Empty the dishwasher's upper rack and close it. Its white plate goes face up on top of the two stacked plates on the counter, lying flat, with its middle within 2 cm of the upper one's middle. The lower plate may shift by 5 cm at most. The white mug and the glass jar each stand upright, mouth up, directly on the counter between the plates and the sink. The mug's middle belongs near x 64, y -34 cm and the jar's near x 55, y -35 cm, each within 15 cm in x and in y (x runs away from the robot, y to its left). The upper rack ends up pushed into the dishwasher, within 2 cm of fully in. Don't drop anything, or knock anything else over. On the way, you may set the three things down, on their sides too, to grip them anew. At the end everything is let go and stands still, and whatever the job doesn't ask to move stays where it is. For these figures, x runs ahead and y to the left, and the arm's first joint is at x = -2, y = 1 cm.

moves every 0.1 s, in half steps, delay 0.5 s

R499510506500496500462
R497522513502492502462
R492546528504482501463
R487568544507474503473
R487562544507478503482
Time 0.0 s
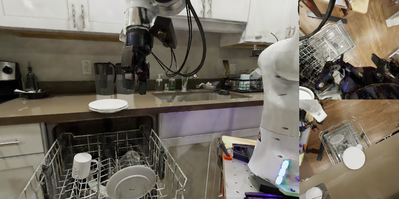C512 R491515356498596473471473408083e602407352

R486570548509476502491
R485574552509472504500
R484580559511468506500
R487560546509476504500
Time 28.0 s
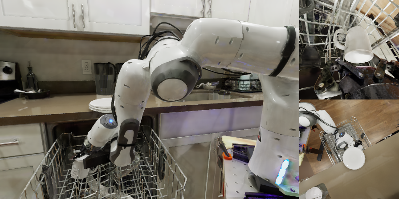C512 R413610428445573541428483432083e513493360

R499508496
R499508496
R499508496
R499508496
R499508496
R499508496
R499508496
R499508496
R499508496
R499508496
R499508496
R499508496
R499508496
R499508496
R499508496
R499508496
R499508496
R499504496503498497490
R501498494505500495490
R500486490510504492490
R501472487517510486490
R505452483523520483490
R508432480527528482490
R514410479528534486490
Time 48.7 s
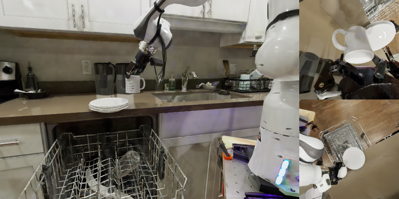C512 R472512475449583521457497410083e574414380

R577526504507504496490
R568528502507504496490
R557526500507504496490
R551528499507504494490
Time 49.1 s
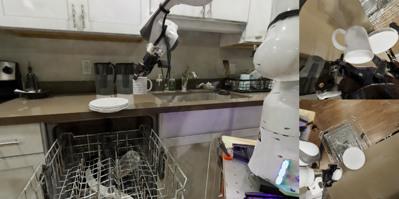C512 R482515477449583523455497411083e576413379

R547526500505502495490
R541526501505502495490
R537520502505502497490
R533520503505504497490
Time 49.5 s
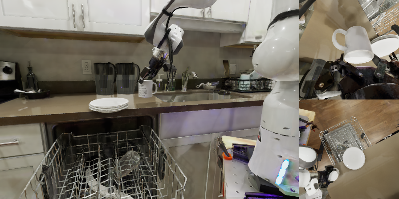C512 R490520479449583524454497411083e577413379

R529522502507504496490
R529524500507502494490
R527526500507502494490
R524520499505502495490
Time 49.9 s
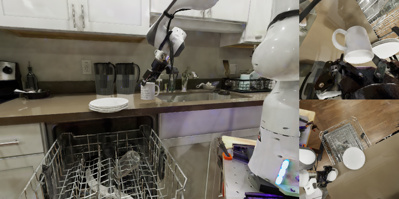C512 R493523479449583524454497412083e578413379

R522514499505502497490
R522508499505502497490
R520504500507504496490
R520502500507504496490
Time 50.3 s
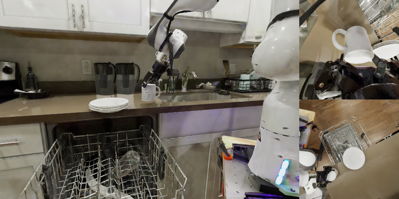C512 R494525480449583524453497412083e577413381

R520504500507504496490
R520504496
R518502496
R511498496
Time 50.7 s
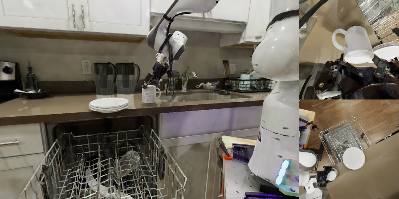C512 R495527479449583524453497412083e577414381

R507494496
R501492496
R499492496
R500494498
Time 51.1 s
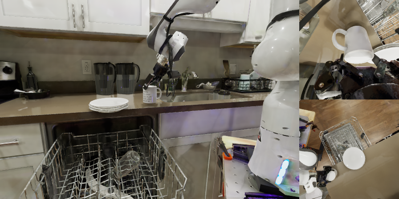C512 R496528480450583526452499412083e577414381

hold
hold
hold
hold
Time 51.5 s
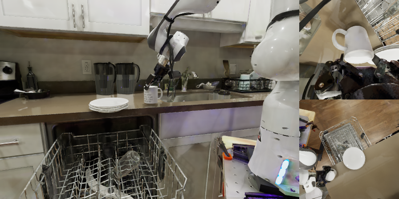C512 R497528480451583527452500412083e577413381

R498512500
R498520500
R498530500
R497538503
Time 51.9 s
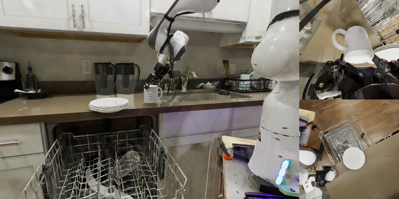C512 R497527479451583528452501412083e577413380

R495536507
R496532509
R494524511500498498514
R494514511
R492510512
